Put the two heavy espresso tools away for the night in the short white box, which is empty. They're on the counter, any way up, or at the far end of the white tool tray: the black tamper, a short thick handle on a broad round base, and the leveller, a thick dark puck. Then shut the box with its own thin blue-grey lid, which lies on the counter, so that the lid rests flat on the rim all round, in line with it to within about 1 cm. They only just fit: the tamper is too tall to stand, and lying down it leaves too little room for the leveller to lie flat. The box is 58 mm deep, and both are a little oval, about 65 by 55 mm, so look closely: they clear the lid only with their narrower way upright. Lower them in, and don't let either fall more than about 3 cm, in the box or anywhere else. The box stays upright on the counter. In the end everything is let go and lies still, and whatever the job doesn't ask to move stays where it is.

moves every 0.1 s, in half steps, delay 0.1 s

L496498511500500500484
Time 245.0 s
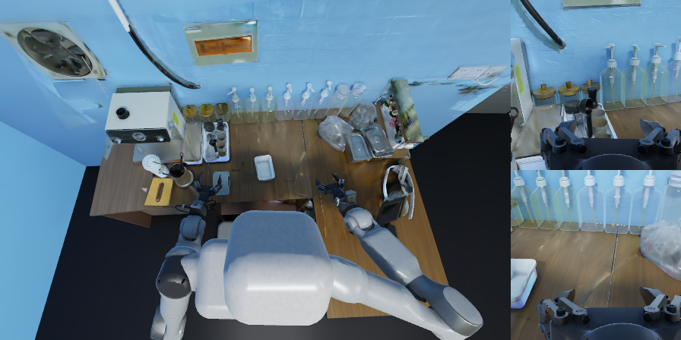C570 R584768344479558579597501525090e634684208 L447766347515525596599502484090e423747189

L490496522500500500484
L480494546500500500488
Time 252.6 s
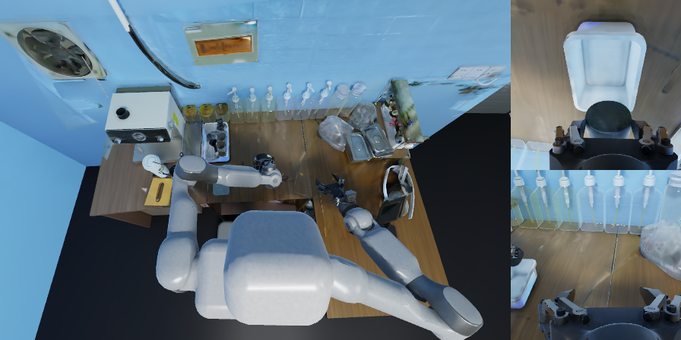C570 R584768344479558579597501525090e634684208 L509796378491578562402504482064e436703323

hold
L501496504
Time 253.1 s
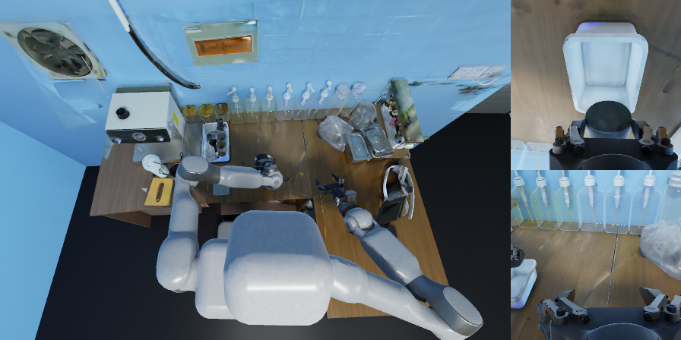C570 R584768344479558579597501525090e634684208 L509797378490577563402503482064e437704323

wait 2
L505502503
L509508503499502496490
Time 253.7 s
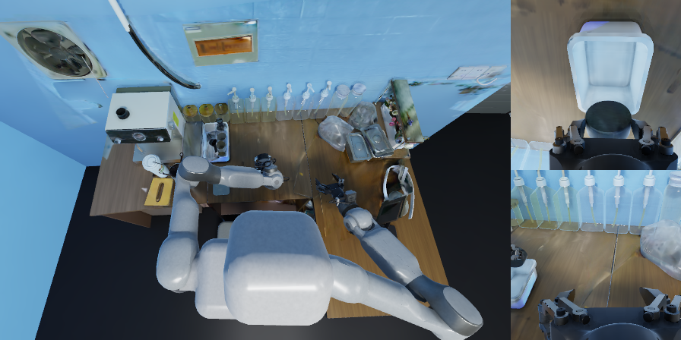C570 R584768344479558579597501525090e634684208 L511797378492577564402504483064e438705323

L501542504
L499542504e501540486
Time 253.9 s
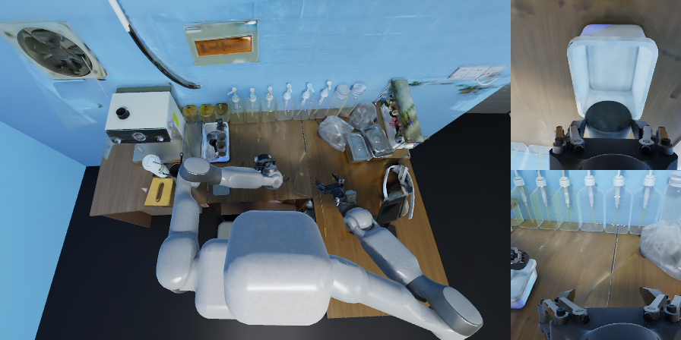C570 R584768344479558579597501525090e634684208 L511801379493577563402505482064e438707322

L496538503e499540484
L496536499
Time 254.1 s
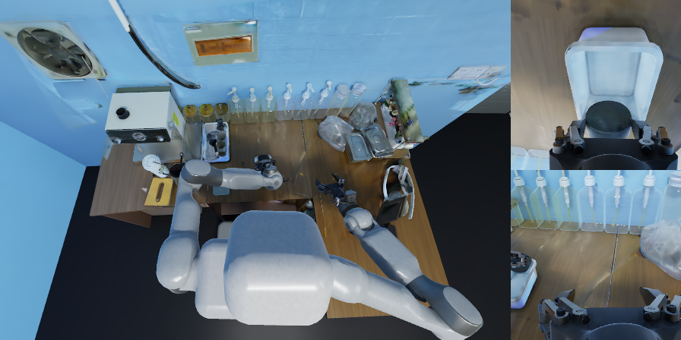C570 R584768344479558579597501525090e634684208 L511805379492577563402504483064e439710321

L498522500
L502514500
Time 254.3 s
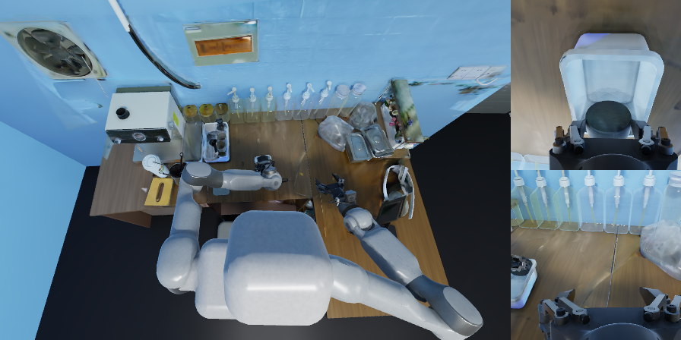C570 R584768344479558579597501525090e634684208 L511808380492577563402504482064e439713320

L502508500500500500514
L500506498500500500505e495512495
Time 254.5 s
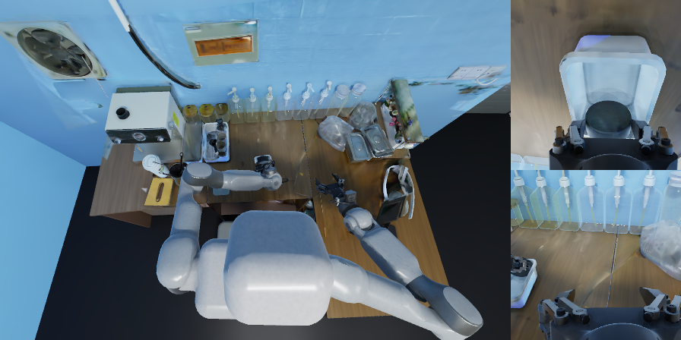C570 R584768344479558579597501525090e634684208 L511808380492577563402505482064e439713320

L500504498e493510495
L497508494
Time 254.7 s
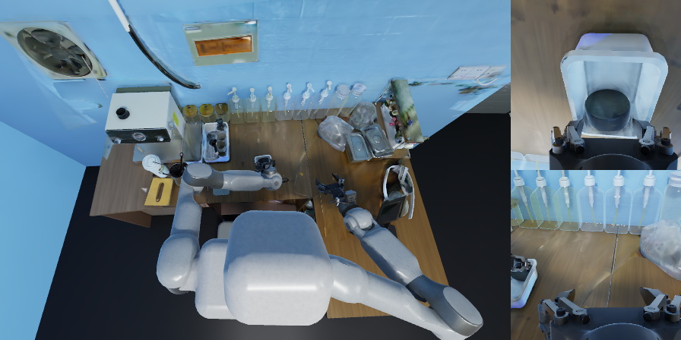C570 R584768344479558579597501525090e634684208 L511808380492577564402505482070e439714319

L497506496
L497506496
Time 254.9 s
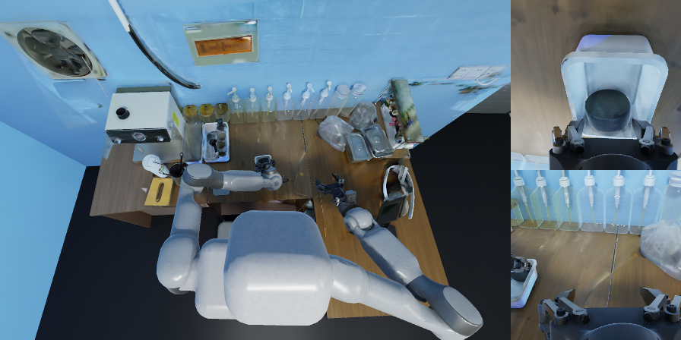C570 R584768344479558579597501525090e634684208 L511808380492577564402505482069e439714319

L497506496
L497504496
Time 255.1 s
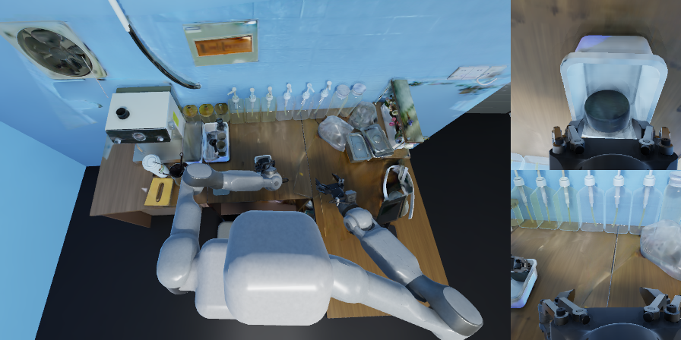C570 R584768344479558579597501525090e634684208 L511809380492577563402505482069e439715319

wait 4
L500496498
L499488496
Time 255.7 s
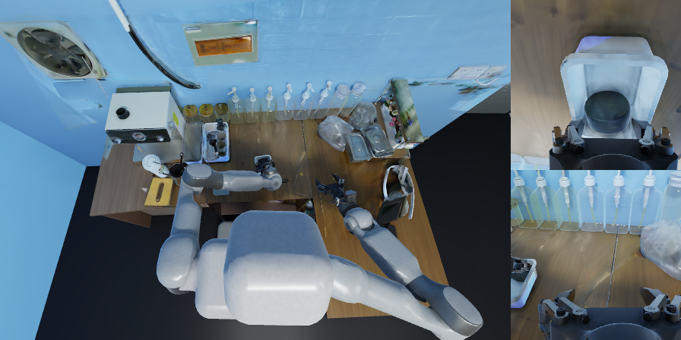C570 R584768344479558579597501525090e634684208 L511809380492577563402505482069e439715319

L499468494497498496500
L497450496497498492500
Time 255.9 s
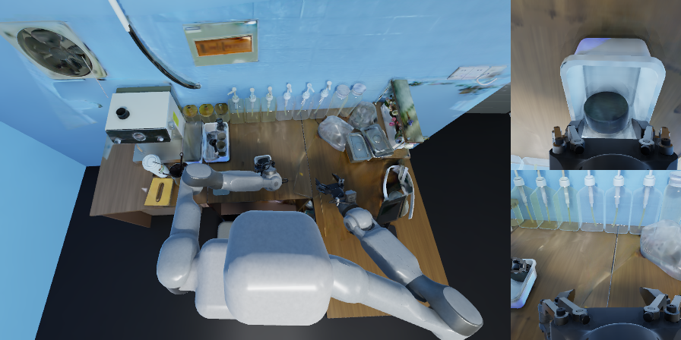C570 R584768344479558579597501525090e634684208 L510808378492578562402504482068e438714319

L493436505490492479500
L487434504484486468500e423486491
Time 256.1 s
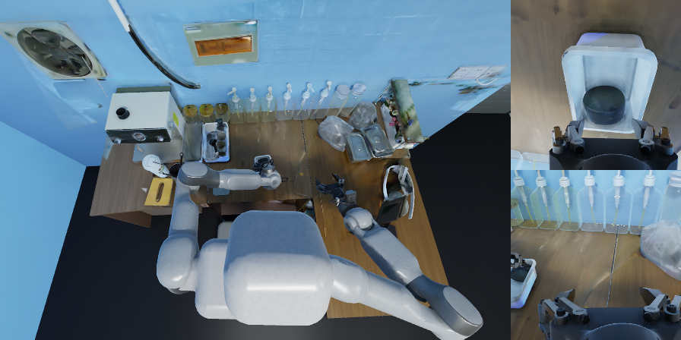C570 R584768344479558579597501525090e634684208 L509802377495581558403509479068e432711319

L475436521480478455505e402500477
L474448523474472444505
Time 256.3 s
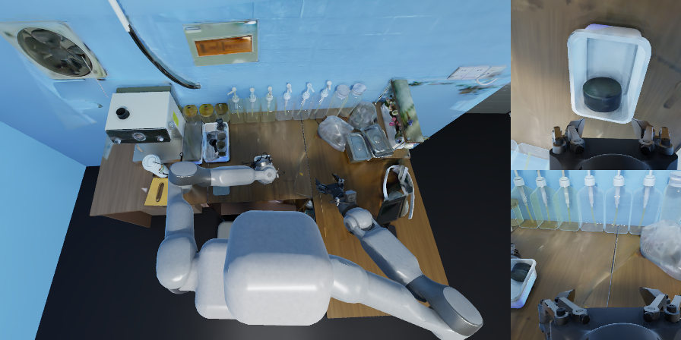C570 R584768344479558579597501525090e634684208 L507798378501584553406518473069e425711318

L459458532473464440505
L456460538475462437500
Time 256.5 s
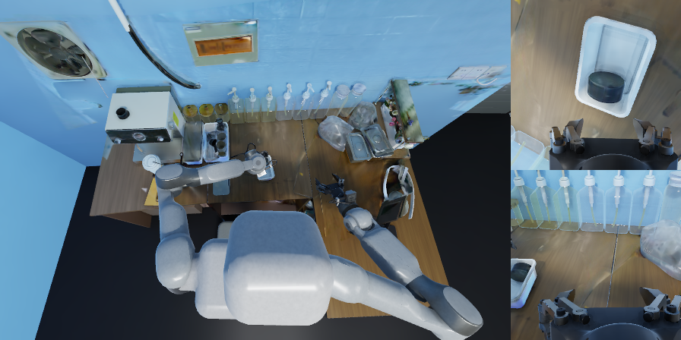C570 R584768344479558579597501525090e634684208 L503794380513588545415534459073e414712314

L447466544479458437500
L438466550481454438500
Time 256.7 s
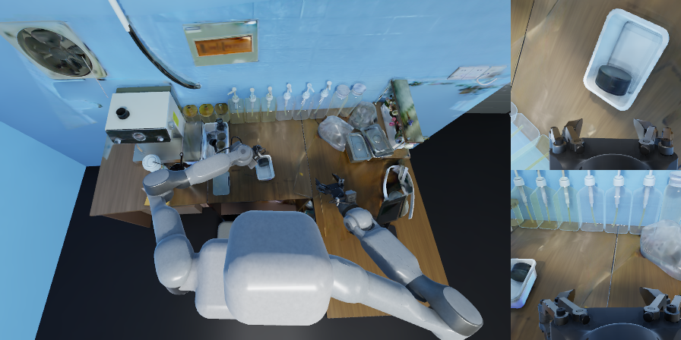C570 R584768344479558579597501525090e634684208 L498790385532587539436550441074e403715307

L432472553484452442500
L431472557486450444500
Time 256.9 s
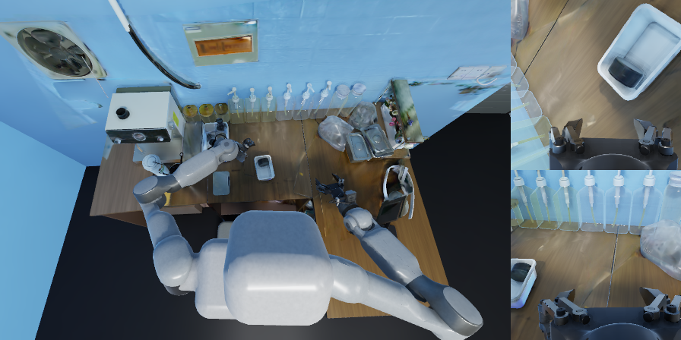C570 R584768344479558579597501525090e634684208 L493788388541583539453555431074e398717302

L427476558486446446500
L423478560487442448500
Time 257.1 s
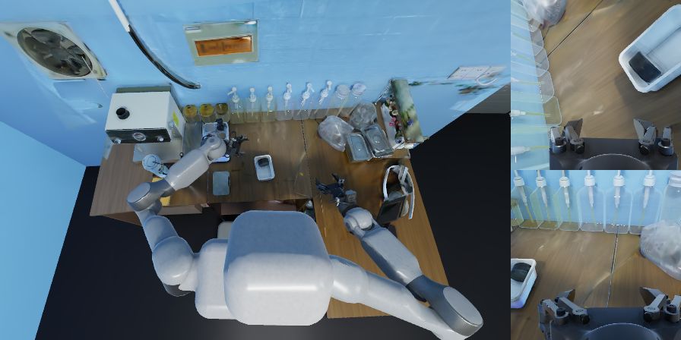C570 R584768344479558579597501525090e634684208 L485785394551574544486558420074e392721294

L423480560487440450500e488548445
L421484561487438451500e497550450
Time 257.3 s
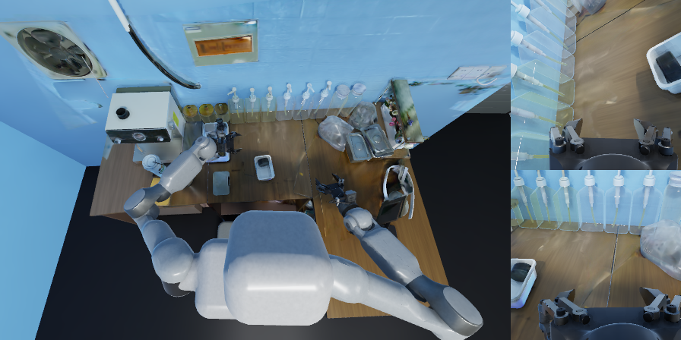C570 R584768344479558579597501525090e634684208 L479783399554568550507555417074e391724290

L423486558488436455500
L425488558489436459500
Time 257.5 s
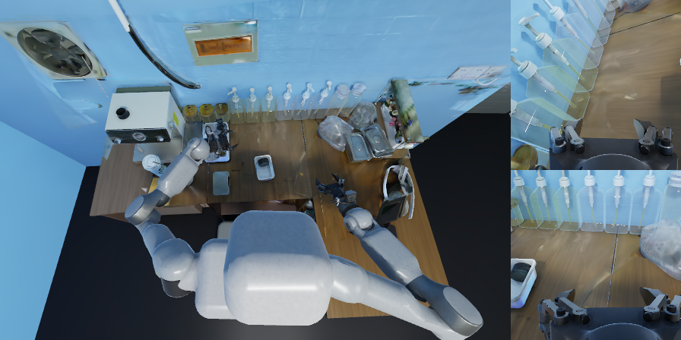C570 R584768344479558579597501525090e634684208 L469781406551560561541545421074e391730284

L433490557489434459500
L436494554487432460500
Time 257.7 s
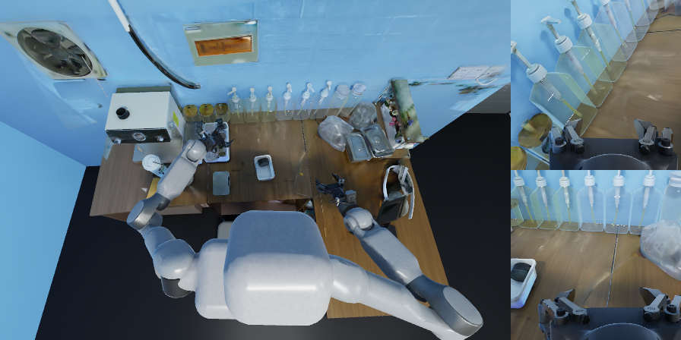C570 R584768344479558579597501525090e634684208 L462780412544556571565534432074e393735281

L440500551485434462500
L444502551485434464500
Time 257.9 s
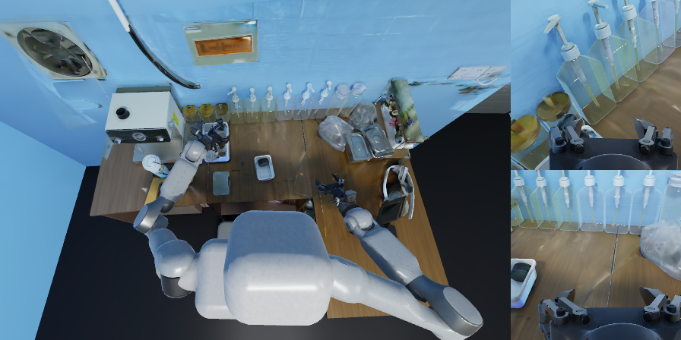C570 R584768344479558579597501525090e634684208 L458780416536554576580524445074e397740280

L451508545487444472500
L462512539488456476500
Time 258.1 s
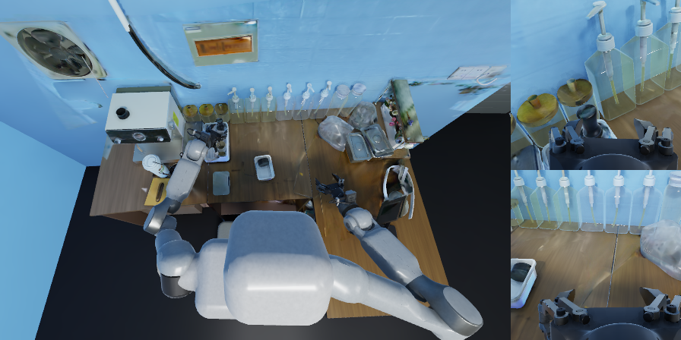C570 R584768344479558579597501525090e634684208 L451781422523555580594509467074e406745280

L469512532493472483500e530504521
L480510526496482491500e510492521
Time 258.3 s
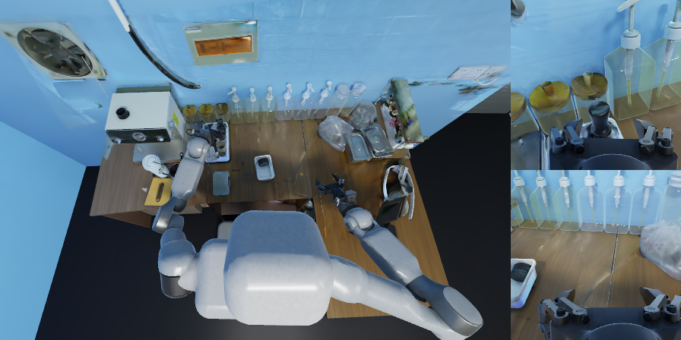C570 R584768344479558579597501525090e634684208 L449782425518556581597503476074e410747281

L486506515498492498500
L501500506
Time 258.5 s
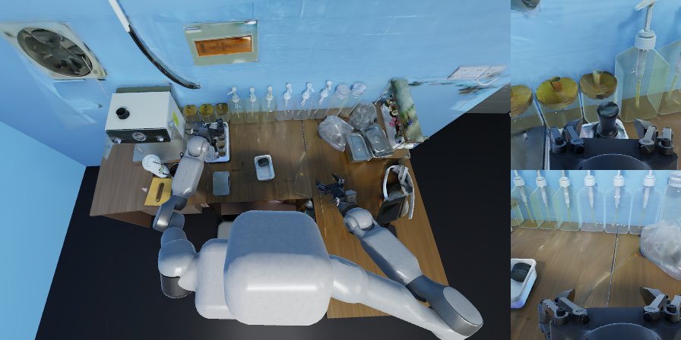C570 R584768344479558579597501525090e634684208 L446784427515557581598500482074e410746283

L505496503
L505496503
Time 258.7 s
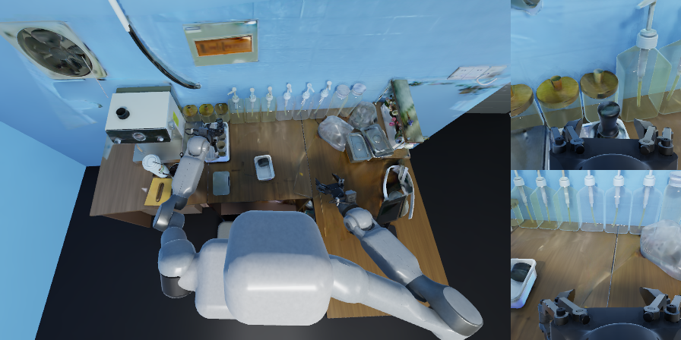C570 R584768344479558579597501525090e634684208 L446784427515557581598500482074e410746283

L505496503
L504498501
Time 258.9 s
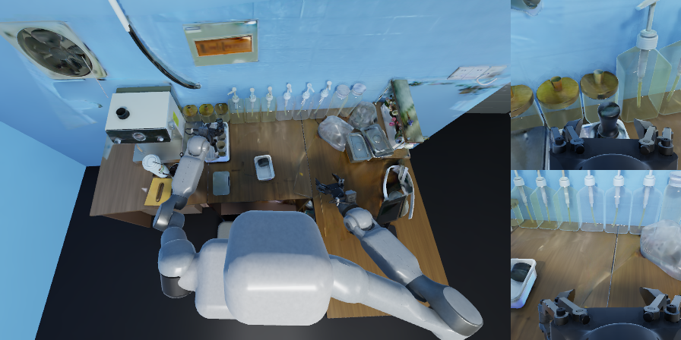C570 R584768344479558579597501525090e634684208 L446784427515557581598500482074e410746283

hold
hold
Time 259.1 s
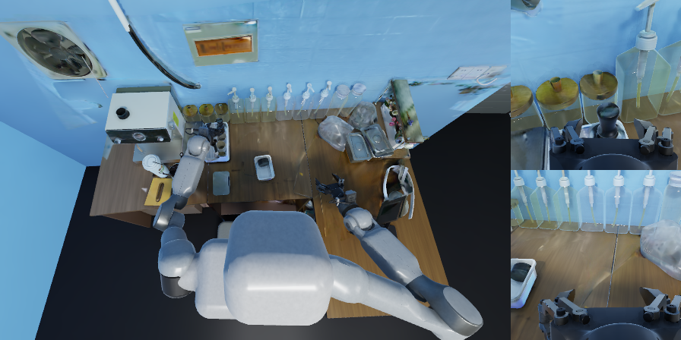C570 R584768344479558579597501525090e634684208 L447783427515557581598500482074e411746284

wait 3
L501506504
L502510510
L504522520500502500500
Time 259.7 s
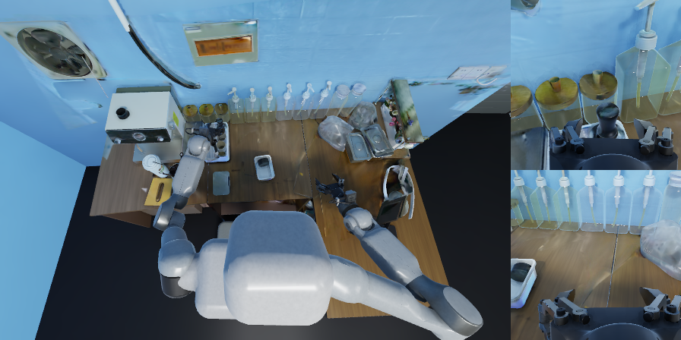C570 R584768344479558579597501525090e634684208 L447784428515557581598500482074e411746284

L503530528e495478527
L501536528500502500500e497476531
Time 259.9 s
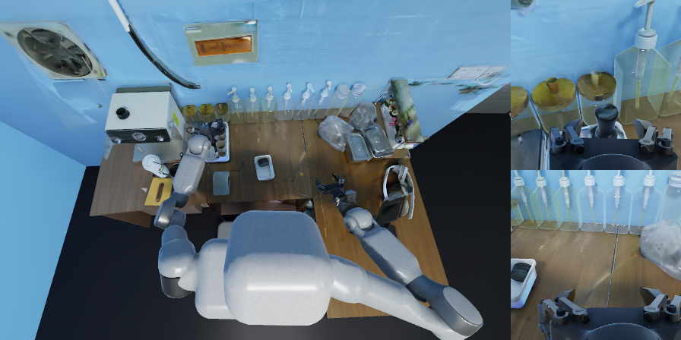C570 R584768344479558579597501525090e634684208 L448786430516557581598499481074e411745286

L497536529
L498532523
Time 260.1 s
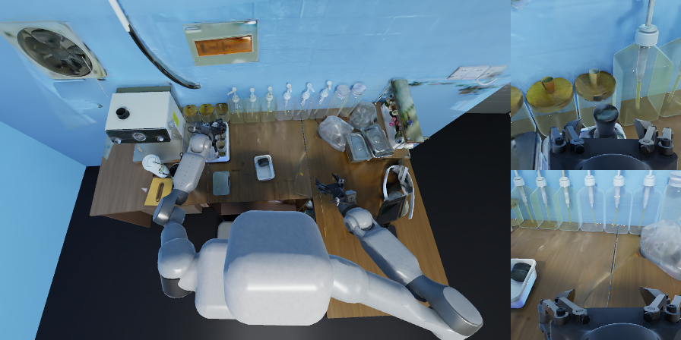C570 R584768344479558579597501525090e634684208 L448789433517556581598500480074e412743289

L503524518498502500500
L498514513
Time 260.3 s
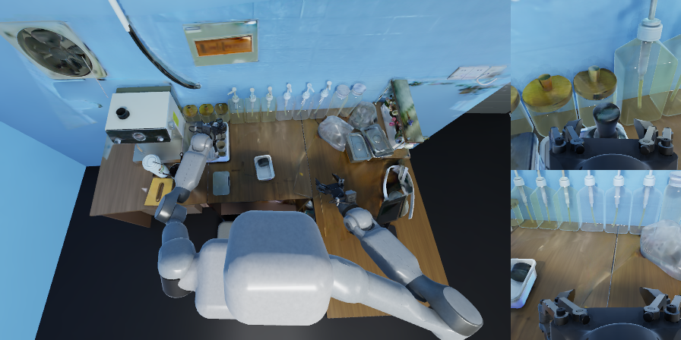C570 R584768344479558579597501525090e634684208 L449792435517557580598500479074e413742291

L495508509
L499506504500500500460
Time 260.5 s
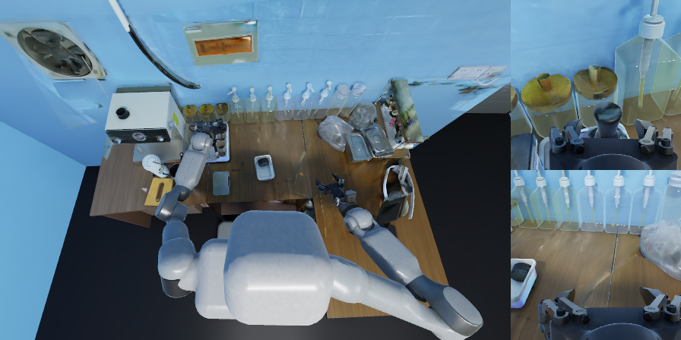C570 R584768344479558579597501525090e634684208 L448793437517557580598500479074e414741293

L500502502500500500460e492492503
L500498502502500500460e491492504
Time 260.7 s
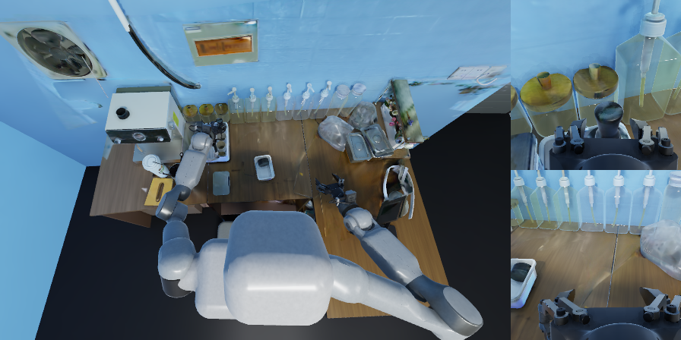C570 R584768344479558579597501525090e634684208 L449794437518557580598499479048e414740293

L496498501502500502460
L496498501500500502460
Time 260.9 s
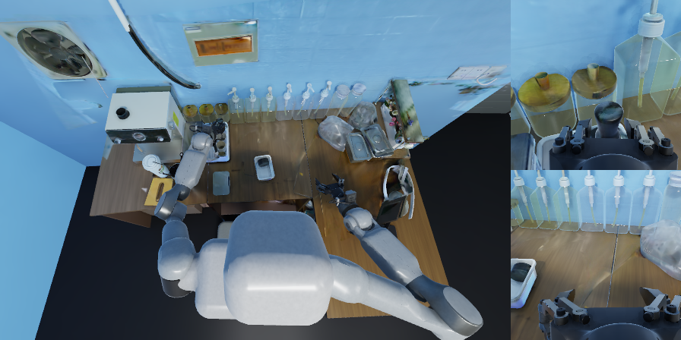C570 R584768344479558579597501525090e634684208 L449794437518557580598500479048e413740293

L496498501500500500460
hold
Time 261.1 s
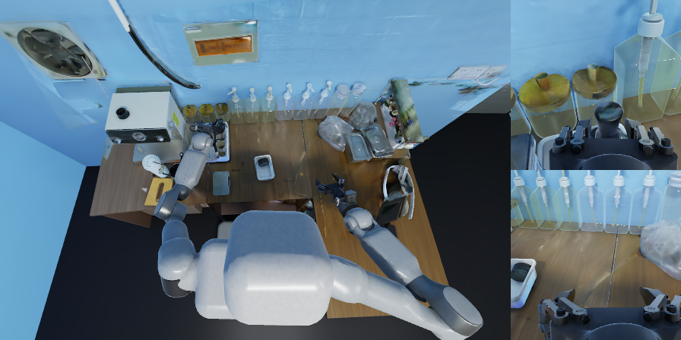C570 R584768344479558579597501525090e634684208 L449794437517557580598500478048e413740293

hold
hold
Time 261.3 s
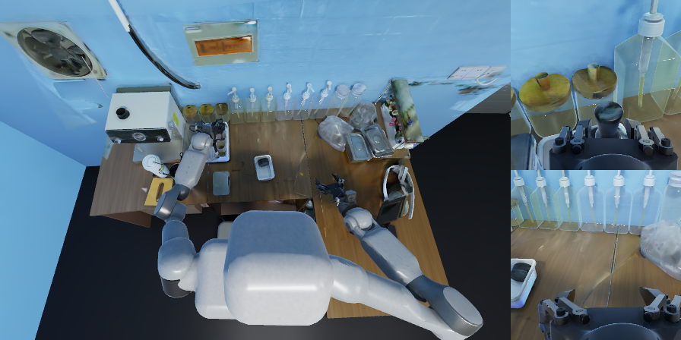C570 R584768344479558579597501525090e634684208 L449794437518557580598500479048e413740293

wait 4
L500492500
L500484500
L505462495
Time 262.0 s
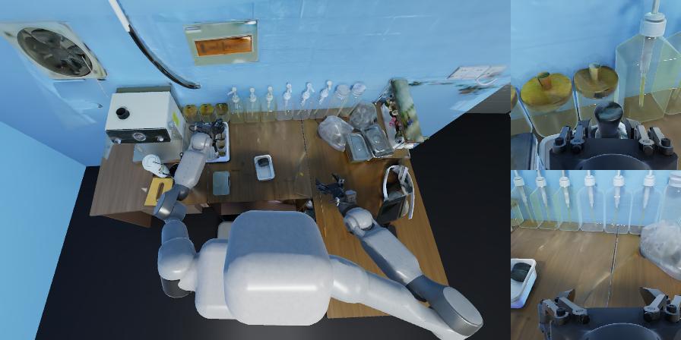C570 R584768344479558579597501525090e634684208 L448794436517557580598500479048e412740293

L510440490502502502490
L521420482507514505490
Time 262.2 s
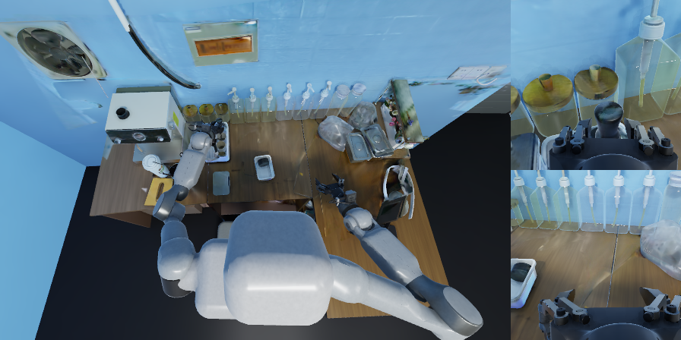C570 R584768344479558579597501525090e634684208 L448791435517558580598501479048e411739292

L532416472512526510490e435468487
L543430458516544520490e418452486
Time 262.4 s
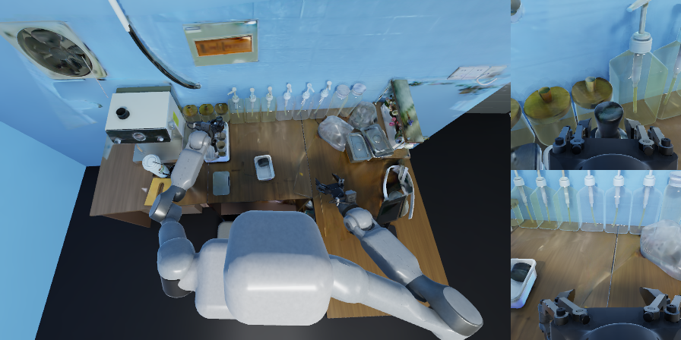C570 R584768344479558579597501525090e634684208 L450783433520556580596503473048e406738291

L558444449519560525490
L563464442519566529490
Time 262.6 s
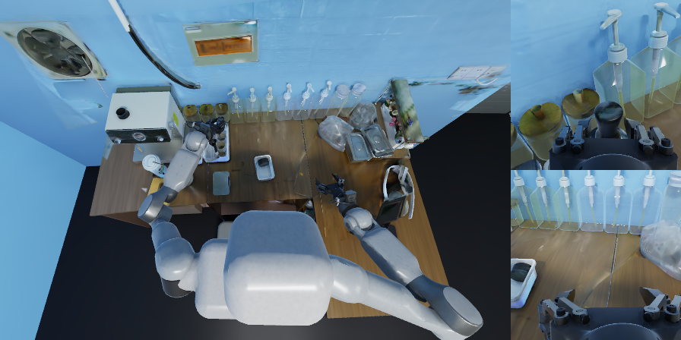C570 R584768344479558579597501525090e634684208 L456776427534553578586515452048e396731289

L562480440518570533490
L567492433517570538490
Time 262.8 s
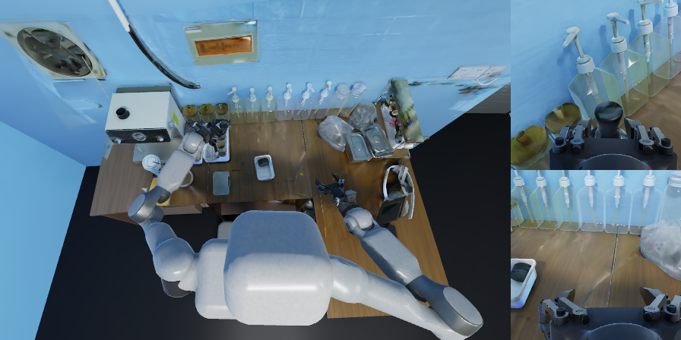C570 R584768344479558579597501525090e634684208 L460775422543553573574525438048e392727289

L567494431515568538490
L572502426513568540490
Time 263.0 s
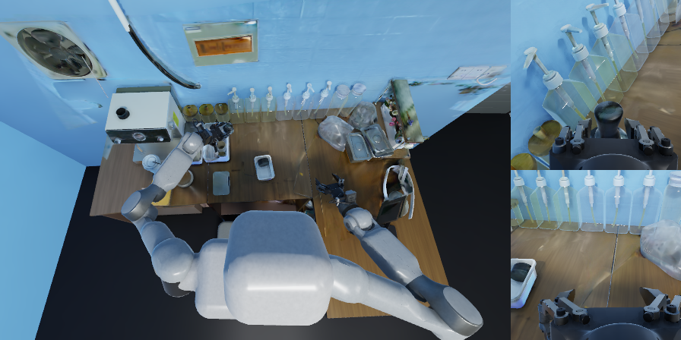C570 R584768344479558579597501525090e634684208 L466775415553556564551538423048e389722290

L574506426514568542490
L577510421514566544490
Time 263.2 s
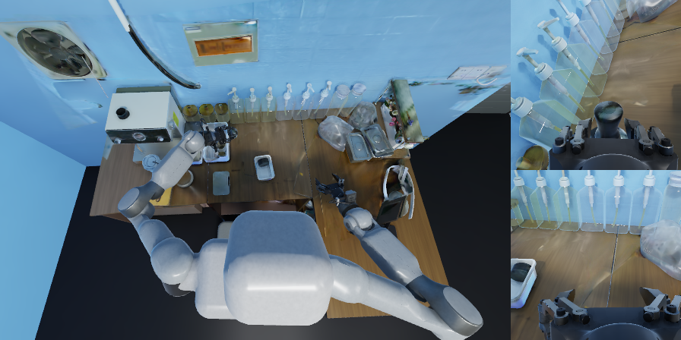C570 R584768344479558579597501525090e634684208 L473776407559562552524548416048e388718292

L579512421514562546490
L585516418515560550490
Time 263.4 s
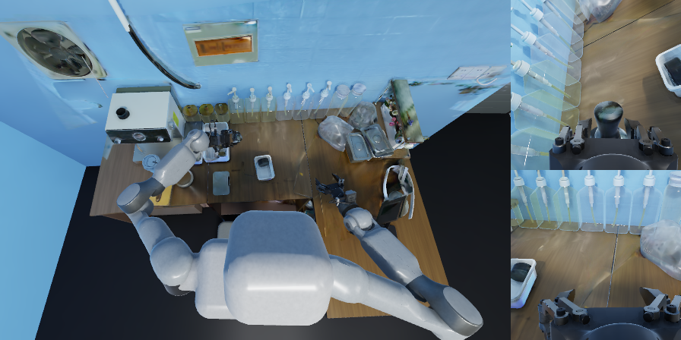C570 R584768344479558579597501525090e634684208 L479778399558570541496553416048e388714296

L587518417517558552490
L585522418518556556490e550482550
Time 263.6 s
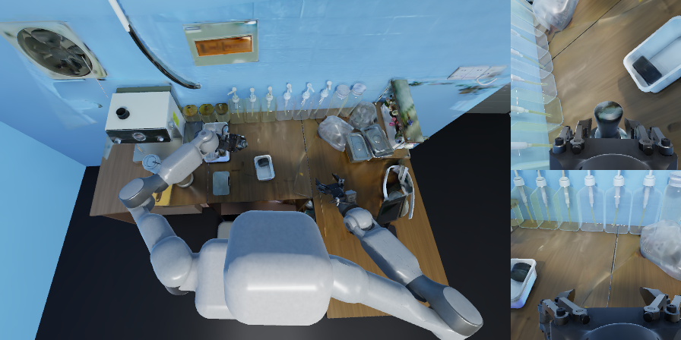C570 R584768344479558579597501525090e634684208 L487781391552579534468554422048e391711300

L581526419520554557490e562486554
L580526423524548557490
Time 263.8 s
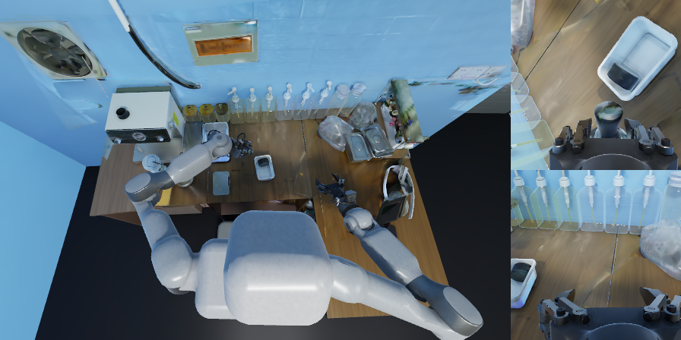C570 R584768344479558579597501525090e634684208 L494784383540587530442549435048e397709305

L574528426529544560490
L569530433533540559490
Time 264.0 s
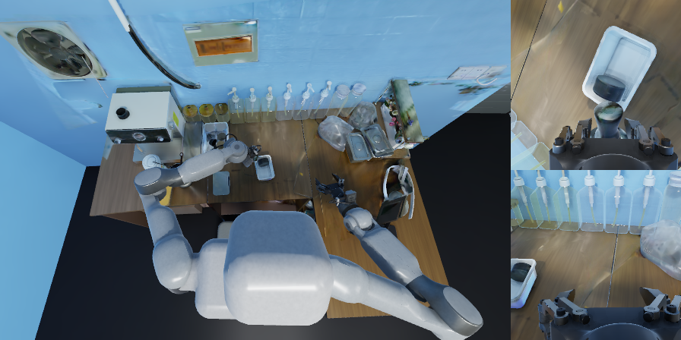C570 R584768344479558579597501525090e634684208 L502788374521591535419537454048e407706313

L564532438535536559490
L546532449531528551490
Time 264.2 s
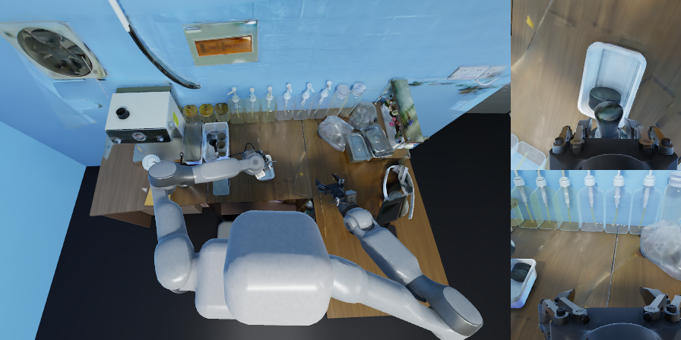C570 R584768344479558579597501525090e634684208 L507790369511590542410527466048e416705317

L539530458530522541490
L522522478521512527490
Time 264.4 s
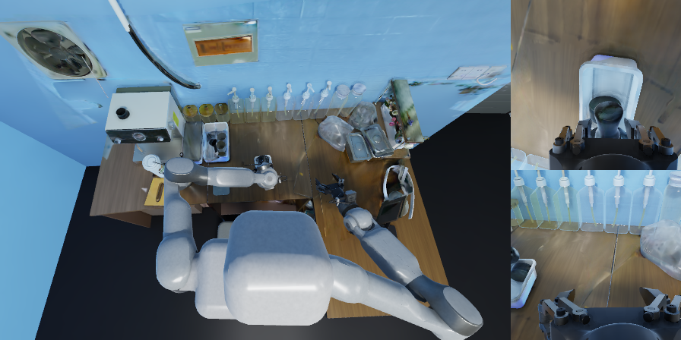C570 R584768344479558579597501525090e634684208 L511793364499586551404513477048e428704321

L518518485513508516490
L504506499507502507490
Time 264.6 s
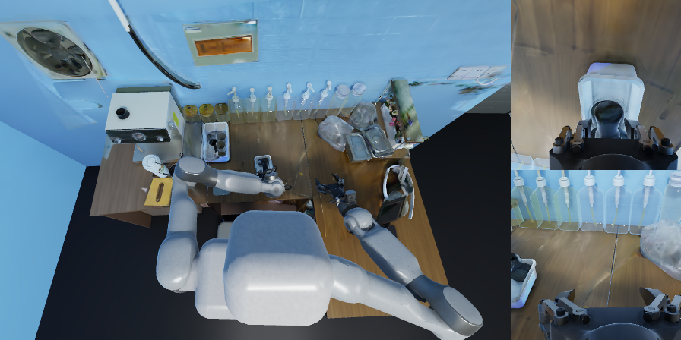C570 R584768344479558579597501525090e634684208 L514795362495582557402506482048e435704322

L504504497
hold
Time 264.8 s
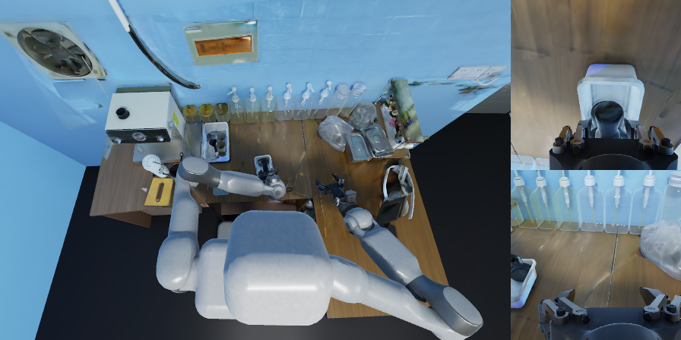C570 R584768344479558579597501525090e634684208 L514796361494581558402504483048e437705323

hold
L500506500
L498514500502496500490
